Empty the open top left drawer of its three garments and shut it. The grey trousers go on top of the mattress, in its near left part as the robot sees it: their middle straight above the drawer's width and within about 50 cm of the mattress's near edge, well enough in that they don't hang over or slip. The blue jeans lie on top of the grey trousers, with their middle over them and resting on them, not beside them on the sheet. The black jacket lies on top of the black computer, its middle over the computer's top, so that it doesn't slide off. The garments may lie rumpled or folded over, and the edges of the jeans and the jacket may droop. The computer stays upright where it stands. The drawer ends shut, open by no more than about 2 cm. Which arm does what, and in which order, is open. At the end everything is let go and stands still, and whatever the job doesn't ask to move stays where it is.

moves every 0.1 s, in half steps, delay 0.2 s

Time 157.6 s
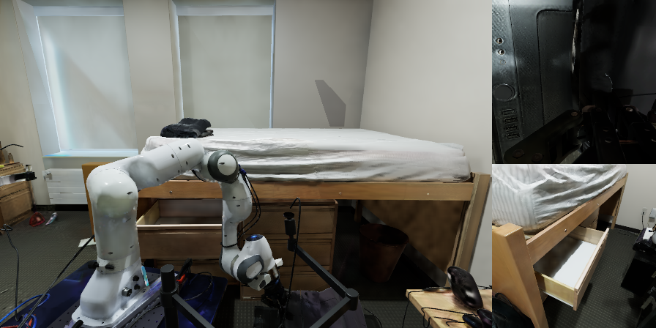C513 R533707457534594497593466490009e466552459

hold
hold
hold
hold
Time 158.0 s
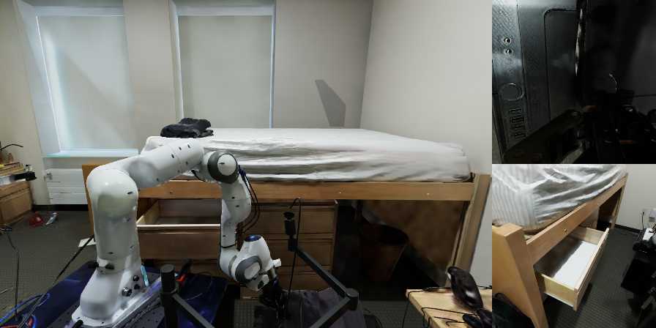C513 R532707457534594497594466490009e466552459

hold
hold
hold
hold
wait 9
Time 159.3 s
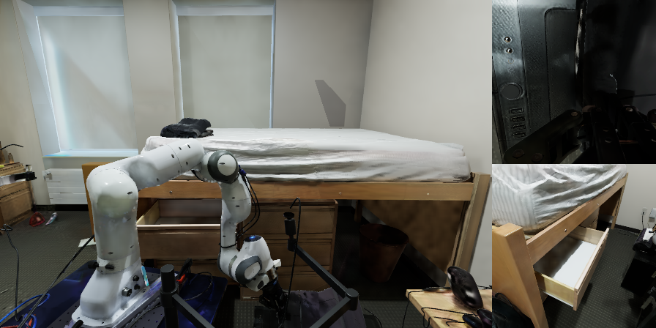C513 R532707456534594497594466490009e466552459

hold
hold
R501498498500500500535
R501498498500500500535
R500498500500500500534
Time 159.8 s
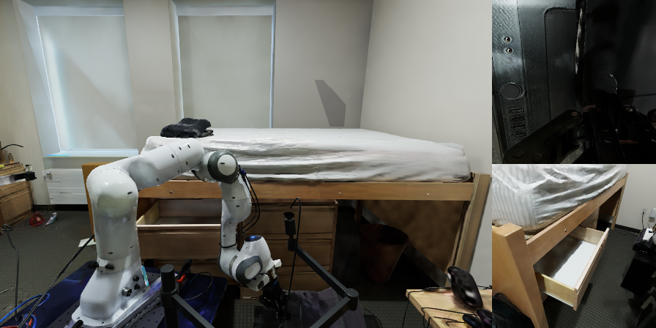C513 R532707456533594496594467490010e466552459

R504496505501498498525
R505494507501498498515
R505494507501498498506
R505494507
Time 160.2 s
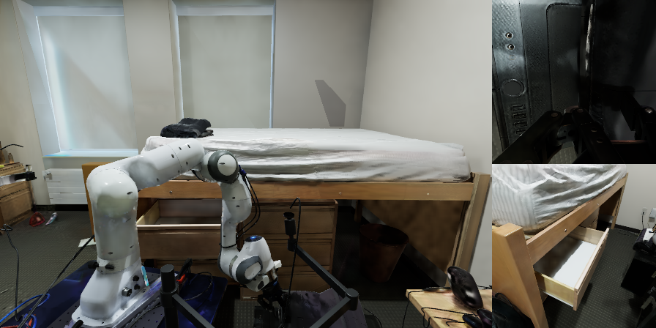C513 R531707455532595496594467490044e467552458

R505494507
R505496507
R503496506
R503498504
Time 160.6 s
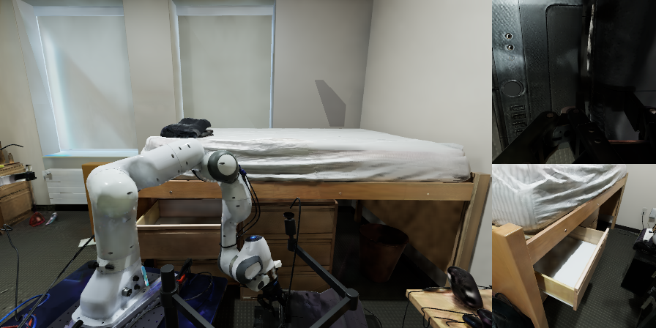C513 R532707456532594496594467490043e467551458

hold
hold
hold
hold
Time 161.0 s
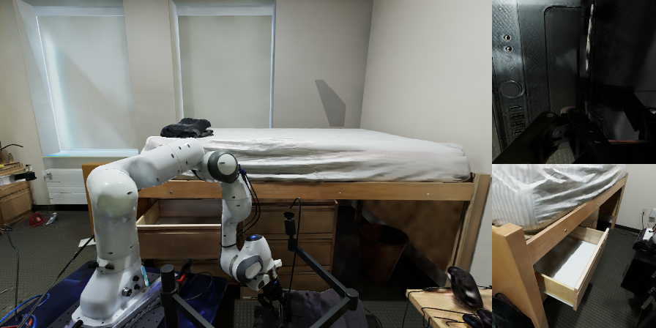C513 R532707456533594496594467490043e467551458

hold
hold
R495454509498486504500
R492408519494474508500
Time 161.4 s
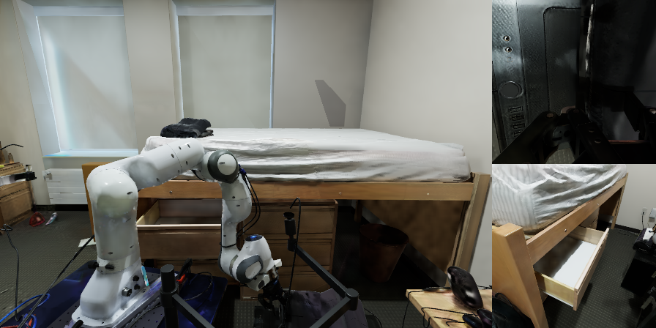C513 R532707456533594496594467490043e466550458

R485364524492466511500
R478334520487464516500
R459326517483462518500
R443326518483460520500
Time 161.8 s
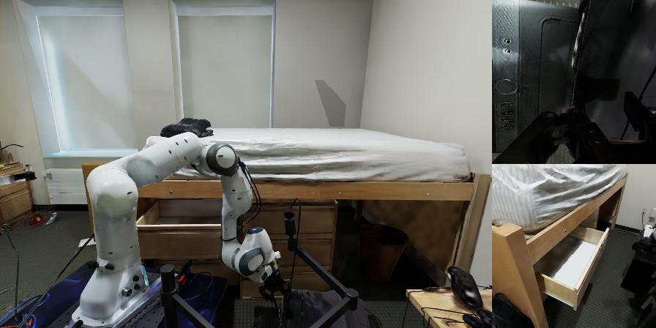C513 R534694462533594500594467506043e465539457

R424336523483460518500
R411346532483458516500
R398356539484458514500
R393360543482456513500
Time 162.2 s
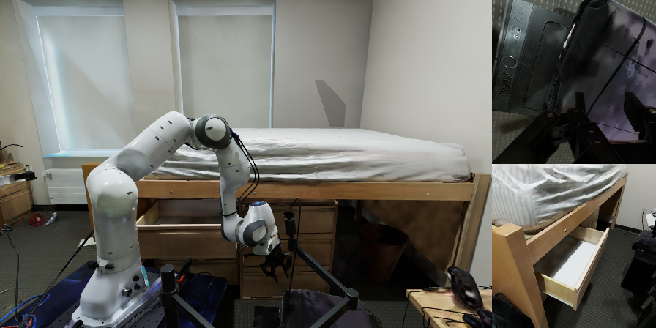C513 R532670468528596500592473529043e457517454

R394362542481456510500
R401362538481456510500
R403362537482458509500
R405362534482458509500
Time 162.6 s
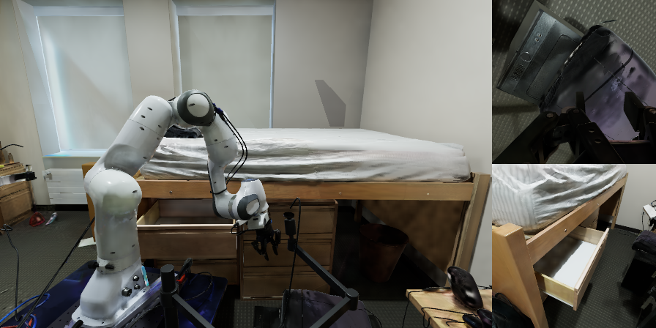C513 R520650479526597500583478552043e444499450

R404364535482458509500
R402368536482456509500
R390380541483454507500
R381390546483452507500
